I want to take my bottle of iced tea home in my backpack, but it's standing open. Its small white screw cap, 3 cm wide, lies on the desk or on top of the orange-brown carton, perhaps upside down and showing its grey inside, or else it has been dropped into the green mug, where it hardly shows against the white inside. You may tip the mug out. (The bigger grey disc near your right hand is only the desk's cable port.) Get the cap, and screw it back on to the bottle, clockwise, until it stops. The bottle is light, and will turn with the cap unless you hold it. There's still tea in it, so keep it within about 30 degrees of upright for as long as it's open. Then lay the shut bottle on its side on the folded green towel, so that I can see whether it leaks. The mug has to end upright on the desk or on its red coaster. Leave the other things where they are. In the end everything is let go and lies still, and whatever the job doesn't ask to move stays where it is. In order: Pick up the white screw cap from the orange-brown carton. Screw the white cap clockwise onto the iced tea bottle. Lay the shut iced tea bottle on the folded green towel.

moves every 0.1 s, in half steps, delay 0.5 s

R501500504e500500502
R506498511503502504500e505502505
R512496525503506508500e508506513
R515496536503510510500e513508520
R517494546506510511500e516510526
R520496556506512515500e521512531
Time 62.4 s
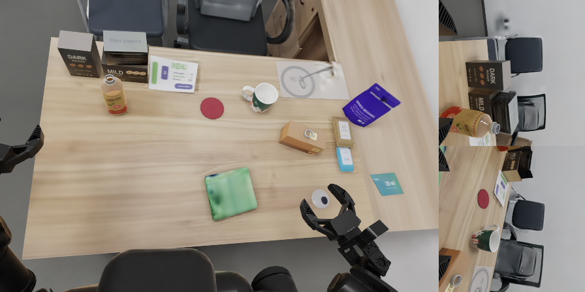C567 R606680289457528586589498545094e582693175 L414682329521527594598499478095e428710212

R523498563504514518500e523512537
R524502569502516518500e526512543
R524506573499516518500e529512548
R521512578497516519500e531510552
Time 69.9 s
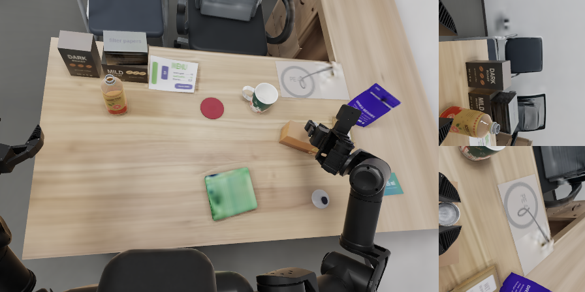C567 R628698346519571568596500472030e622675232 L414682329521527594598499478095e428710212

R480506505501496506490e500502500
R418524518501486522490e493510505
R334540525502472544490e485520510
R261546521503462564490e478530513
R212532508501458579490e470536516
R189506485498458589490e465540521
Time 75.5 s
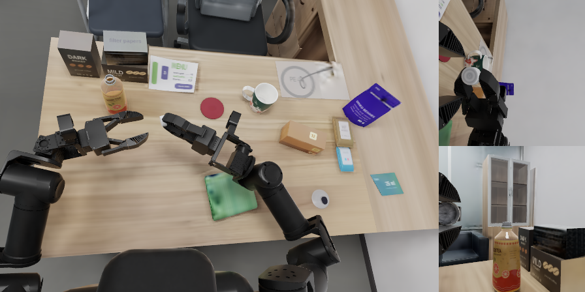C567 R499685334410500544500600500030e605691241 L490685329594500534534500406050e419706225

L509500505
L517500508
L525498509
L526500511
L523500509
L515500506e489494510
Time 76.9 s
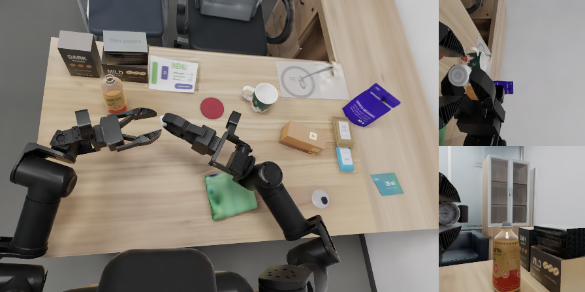C567 R499685334410500544500600500029e605691241 L498684332594500533533500406050e421705230

L498502500500500500460
L500502498500502500471
L500502498500502500471
L500502498500500500471
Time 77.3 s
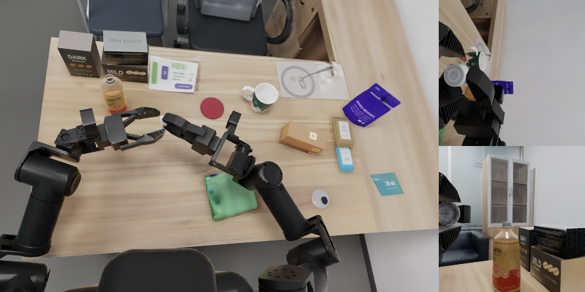C567 R499685334410500544500600500029e605691241 L501684333594500533533500406041e421705231

hold
hold
hold
hold
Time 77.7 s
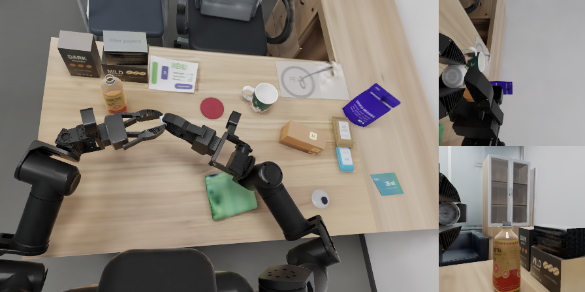C567 R499685334410500544500600500029e605691241 L500684333594500533533501406030e420704232

R500500500500500500540
R500500500500500500540
R500500500500500500540
R500500500500500500540
R500500500500500500531
R500500500500500500521
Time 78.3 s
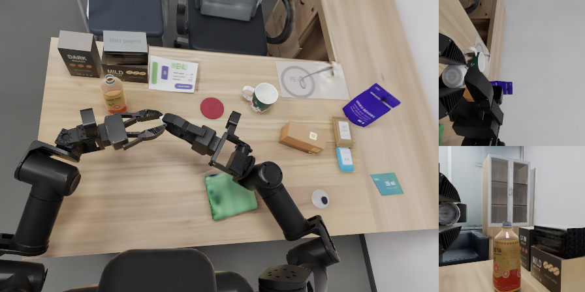C567 R499685334410500544500600500032e605691241 L500684333594500533533501406030e420704232

R500500500500500500510
hold
hold
hold
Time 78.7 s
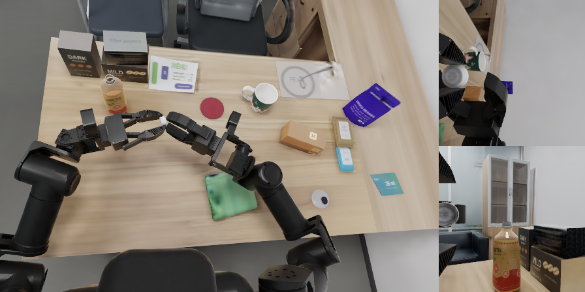C567 R499685334410500544500600500085e605691241 L500685333594500533533500406030e420704231

hold
hold
hold
hold
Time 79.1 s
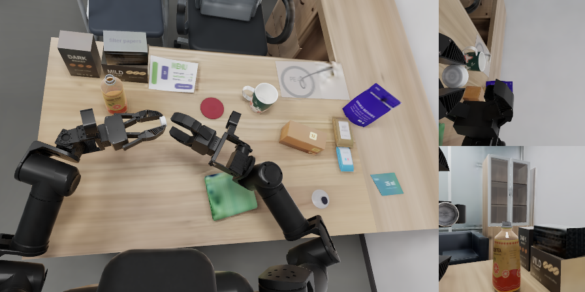C567 R499685334410500544500600500095e605691241 L500684332594500533533501406030e419704231

hold
L492500497
L483500494
L472500490501502506490
L468498484501502510490
L468494484503502520490
L473496482504506526490
L481490482509508533490
L488490486509506537490
L494488483509508537490
L494488483509508537490
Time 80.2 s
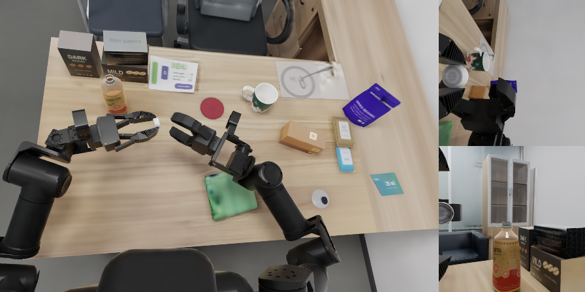C567 R499685334410500544500600500095e605691241 L494685330595508532532503405030e414702231

L494490485509508537490
L494488485507508537490
L492490485507508537490
L492488485509508537490
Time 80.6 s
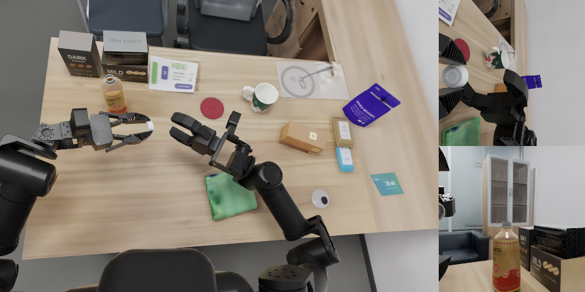C567 R499685334410500544500600500095e605691241 L491683327591530528525516404030e405694236

L494490483509508537490
L494488483509508537490
L492488485507508537490
L492488485507508537490
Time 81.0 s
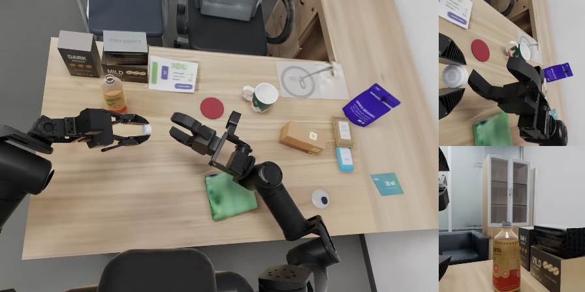C567 R499685334410500544500600500095e605691241 L489682324581552526514526404030e398684244

L492490485509508537490
L492490485509508537490
L490490485507508537490
L490490487507508537490
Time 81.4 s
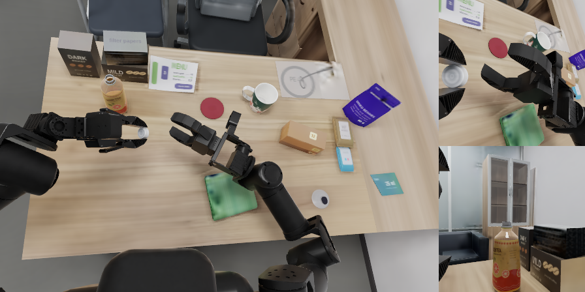C567 R499685334410500544500600500095e605691241 L487680320566571525501533406030e394672253

L492490489507508535490
L494492489506508531490
L495494491505506523490
L495494491505504523490
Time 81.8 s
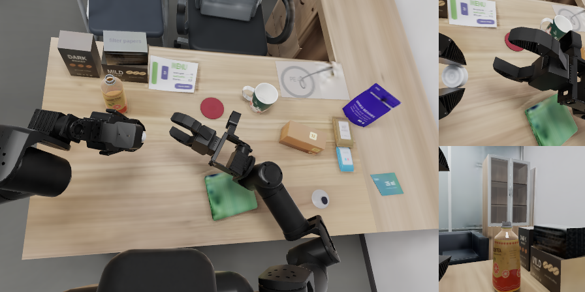C567 R499685334410500544500600500095e605691241 L485679317546585527487536408030e394658261

L495494491506504525490
L497494492505506520490
L495496495502504514490
L497500496501502508490e505470503
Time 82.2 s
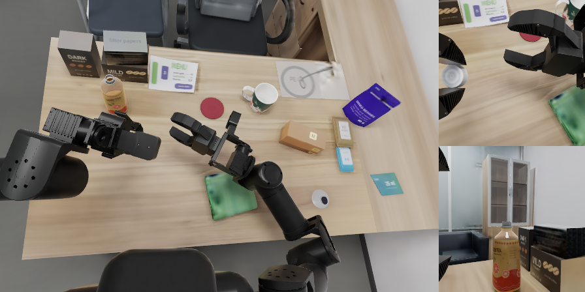C567 R499685334410500544500600500095e605691241 L483677315528592529475536410030e397644268

Le502480500
hold
hold
hold
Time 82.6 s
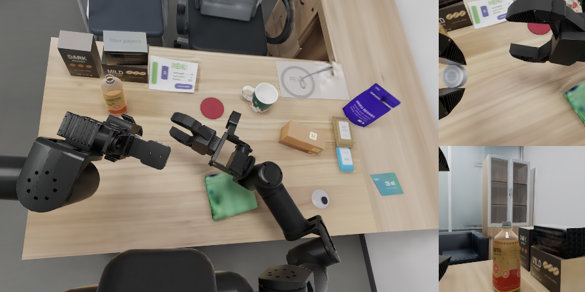C567 R499685334410500544500600500095e605691241 L482676314516594531467534412030e400636270

hold
R500502502e500500502
R497510506503502495500e497500505
R492522513507502491500e493502511
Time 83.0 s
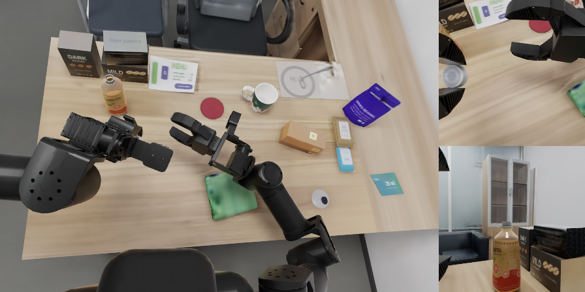C567 R499685334410500544500600500095e604691241 L482676314515594531466534412030e400633271

R485530520510504486500e488502516
R482538527514504482500e487502520
R478542529517504479500e483502525
R479548535521506477500e482502527
R475548536525504474500e478502529
R471548538528502472500e476500532
R469542539532502469500e475498536
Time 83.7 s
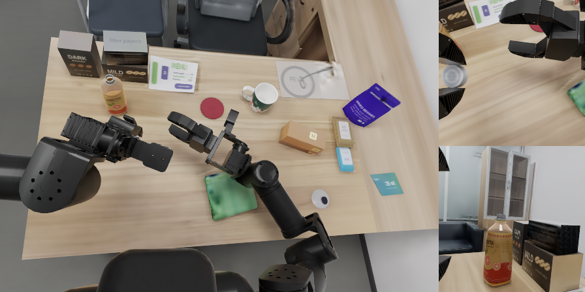C567 R497691338412505546510599508095e602692243 L482676314515594531466534412030e400633271

R469540537536500469500e475496536
R466534533538498468500e475494536
R464530531540496466500e473492536
R459522528542492466500e471492536
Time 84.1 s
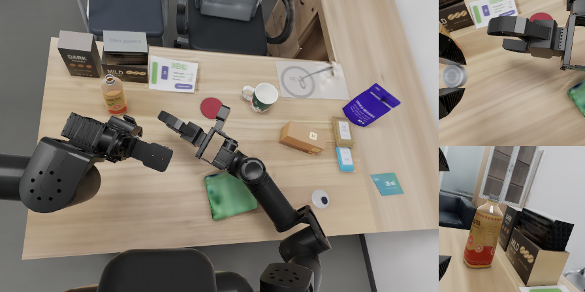C567 R492701346415513551530592526095e598692249 L482676314515594531466534412030e400633271

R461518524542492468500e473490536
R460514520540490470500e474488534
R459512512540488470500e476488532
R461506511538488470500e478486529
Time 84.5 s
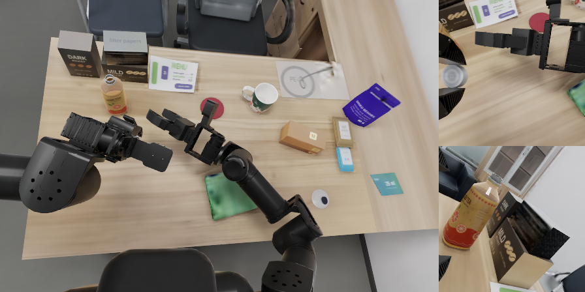C567 R486708354419518555550571550095e593691256 L482676314515594531466534412030e400633271

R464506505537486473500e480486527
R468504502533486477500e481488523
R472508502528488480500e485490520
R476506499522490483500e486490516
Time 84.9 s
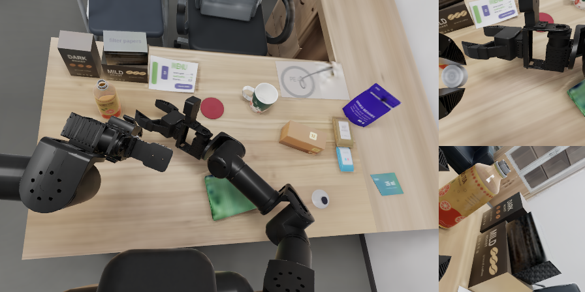C567 R478711358419519556558539571095e588689263 L482676314515594531466534412030e400633271

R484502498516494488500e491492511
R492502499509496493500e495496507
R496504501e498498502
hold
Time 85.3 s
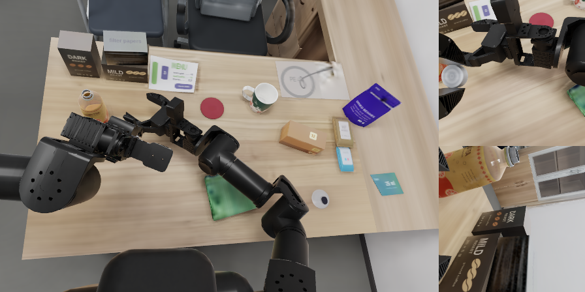C567 R471712359418520553555510583095e584687268 L482676314515594531466534412030e400633271

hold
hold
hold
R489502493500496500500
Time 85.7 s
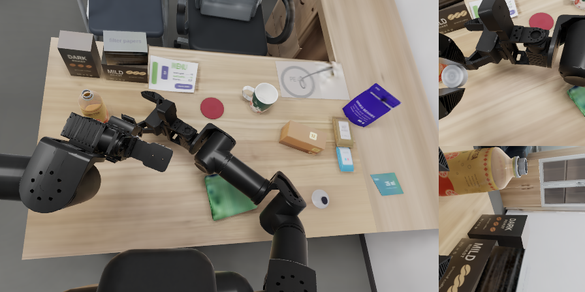C567 R469712359417521552553500585095e582686269 L482676314515594531466534412030e400633271

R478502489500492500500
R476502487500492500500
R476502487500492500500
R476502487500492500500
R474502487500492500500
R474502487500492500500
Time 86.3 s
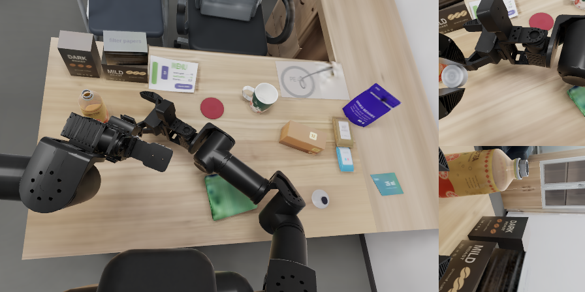C567 R467712358416521549550500586095e581685270 L482676314515594531466534412030e400633271

R474502487500492500500
R476502487500492500500
R476504489500492500500
R475504491500494500500
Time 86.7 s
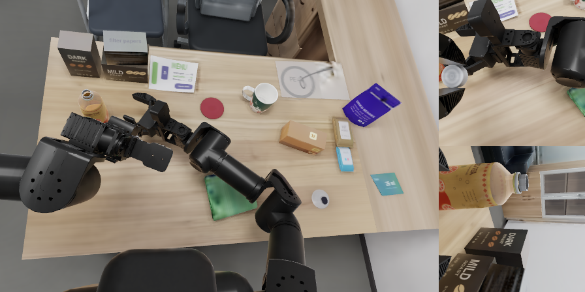C567 R462713355413521544545500589095e578685271 L482676314515594531466534412030e400633271

R473504494500494500500
R473502492502492500500
R475504493502494500500
R481504495
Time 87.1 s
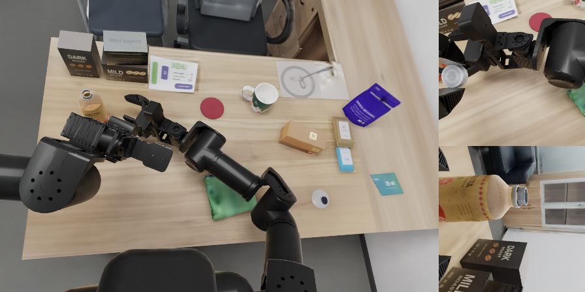C567 R456713352410521539540500592095e575685272 L482676314515594531466534412030e400633271

R484504500
R482504504500498500500
R483504506
R485504506
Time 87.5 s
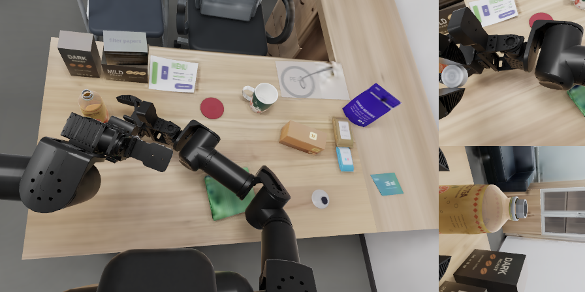C567 R451714351409521535535500594095e571685273 L482676314515594531466534412030e400633271

R487504506
R488502504e489488512
R490502503e491488511
R491504505
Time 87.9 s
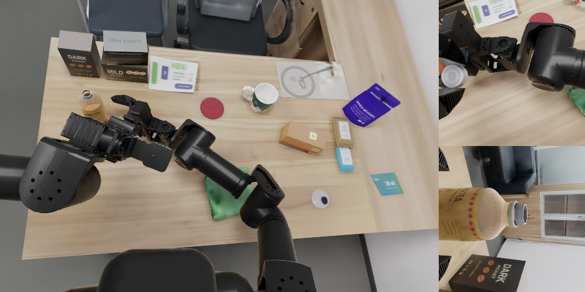C567 R447715351408521533534500594095e567685274 L482676314515594531466534412030e400633271

R490504503
R492502501
R494500503
R494500503
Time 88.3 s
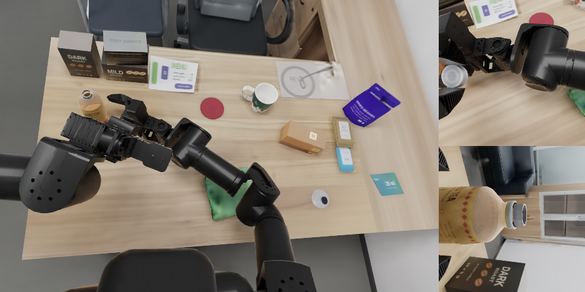C567 R445715352408521533534500594095e564684275 L482676314515594531466534412030e400633271

R494500503
R494502503
R492502503
R492502503e493490509
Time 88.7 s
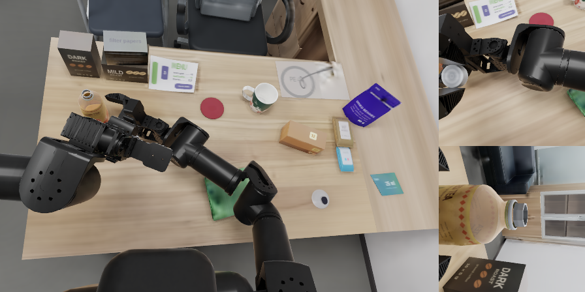C567 R443716352408521534534500594095e562684276 L482676314515594531466534412030e400633271

R492502503e493488509
R494502503
R494502503
R494502503
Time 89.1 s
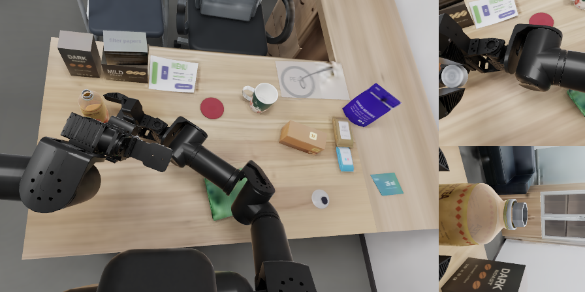C567 R442716353408521534534500594095e560683277 L482676314515594531466534412030e400633271

R494502503
R498500500500500500460
R500500500500500500460
R500500500500500500460
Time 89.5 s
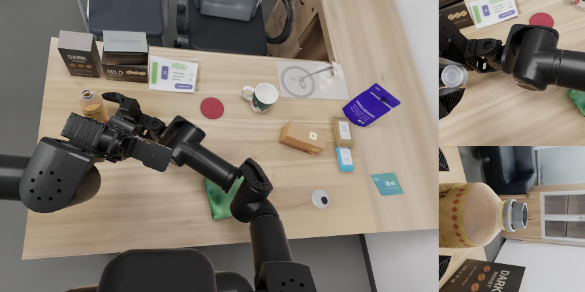C567 R440716353408521533534500594095e559682278 L482676314515594531466534412030e400633271

R500500500500500500460
R502500502500500500460
R502500502500500500460
hold
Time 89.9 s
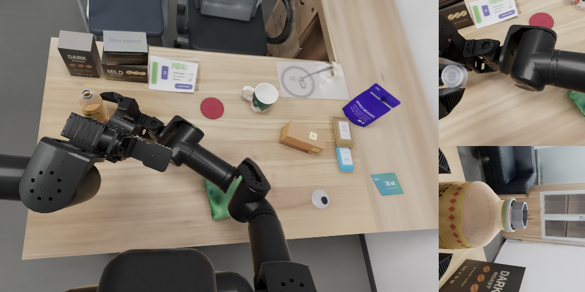C567 R439716353408521533534500594076e558682278 L482676314515594531466534412030e400633271

hold
hold
hold
R504494499
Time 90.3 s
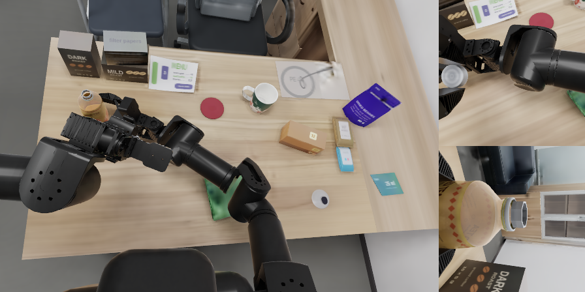C567 R439716353408521533534500594076e558682278 L482676314515594531466534412030e400633271

R508488499
R514482496
R517478492
R519476491
R513480494
R515482494
R521484493
R525486492
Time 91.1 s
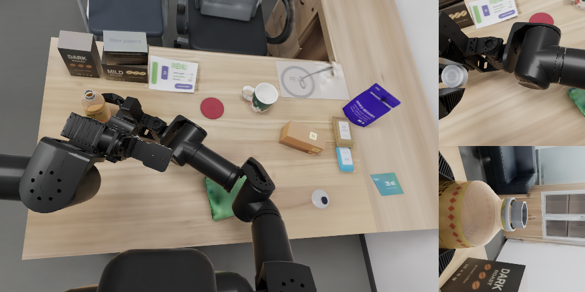C567 R443715353408522533534500594076e562681278 L482676314515594531466534412030e400633271

R525488490502500500490
R523486491e535490501
R521488491
R521490489
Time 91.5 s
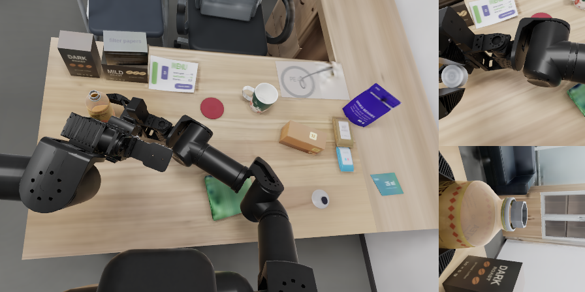C567 R447712352408521533534500594076e568681278 L482676314515594531466534412030e400633271

R523490489
R525492490
R525494490502502502490
R525492488
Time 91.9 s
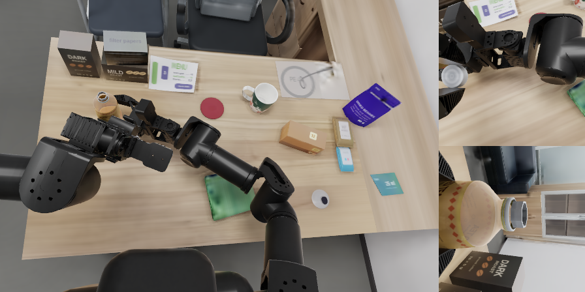C567 R453711350408522534534499594076e575680277 L482676314515594531466534412030e400633271

R522492487
R523492491
R523492491
R525492488502502500490
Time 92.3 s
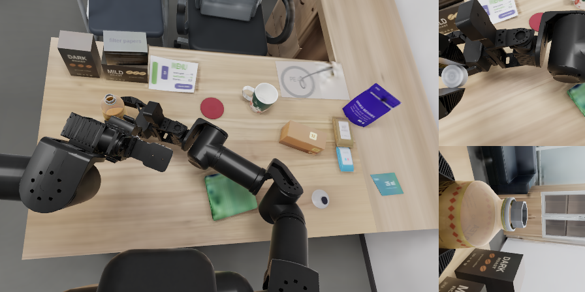C567 R458711349409522535535498594076e580679276 L482676314515594531466534412030e400633271

R524490487
R522492487504500501490
R523494489
R524494487502502500490
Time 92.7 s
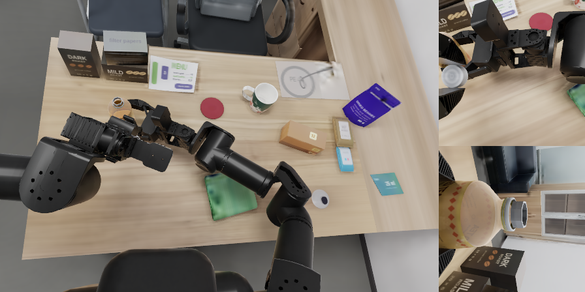C567 R464711347409522535535498594076e586679274 L482676314515594531466534412030e400633271

R517492490
R512492484504500499490
R515494480508502499490
R519494477508504499490
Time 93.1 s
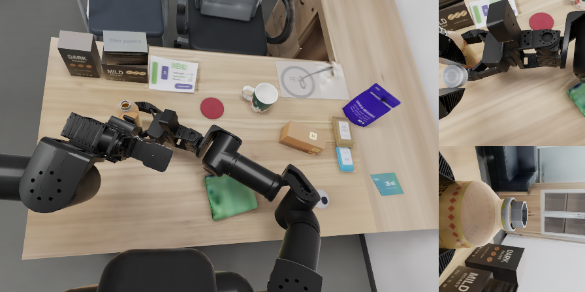C567 R469710345409521536536496593076e591678272 L482676314515594531466534412030e400633271

R517494475508504499490
R515492476508504499490
R511494474508504499490
R506494473510504497490
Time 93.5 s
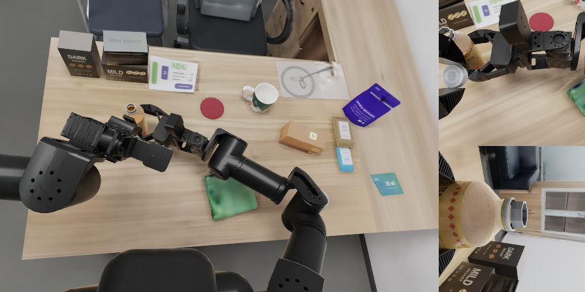C567 R474709343410521539538492592076e596677269 L482676314515594531466534412030e400633271

R504494473510504497490
R505494475510504499490
R503496479508504499490
R503496479506502499490
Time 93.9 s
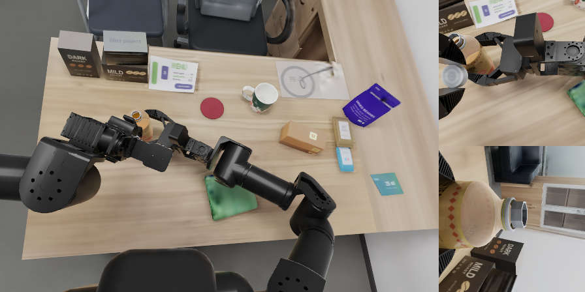C567 R478709339412521543541486590076e601676266 L482676314515594531466534412030e400633271

R502494484506502499490
R502494486506502499490
R500494484506502499490
R500496486504502499490
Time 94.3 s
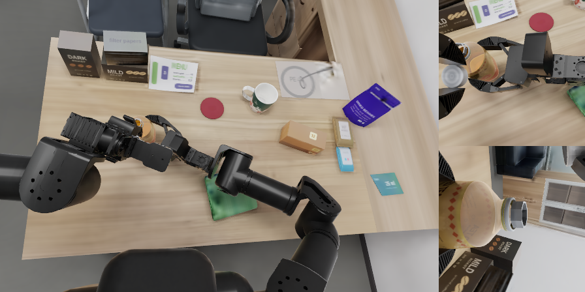C567 R479708334415520548544479587076e604676264 L482676314515594531466534412030e400633271

R500496486504502499490
R501496490504502499490
R500496488504502499490
R501496490
